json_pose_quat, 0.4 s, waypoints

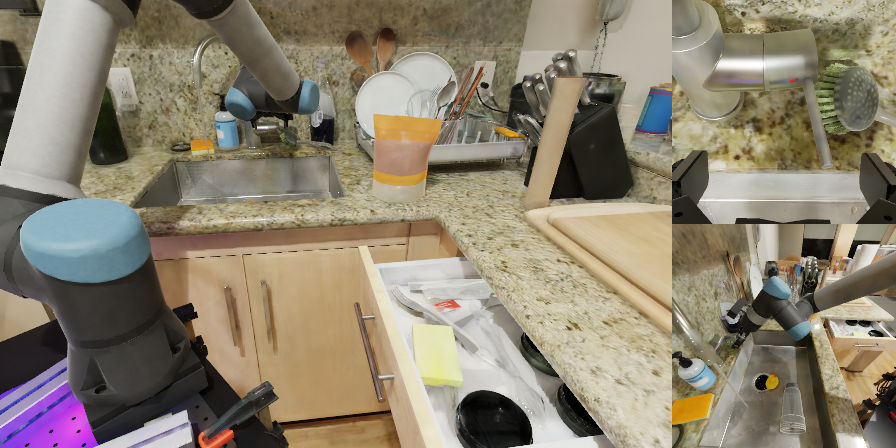R 596 535 96, 38 52 -77, 81 -59 0, 85. Camera -35 -465 358, 60 65 -47, 74 -67 0
{"arm": {"position": [0.596, 0.535, 0.096], "rotation": [0.156, -0.839, -0.424, -0.304], "gripper": 0.085}}

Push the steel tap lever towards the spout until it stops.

{"arm": {"position": [0.603, 0.547, 0.079], "rotation": [0.158, -0.837, -0.428, -0.303]}}
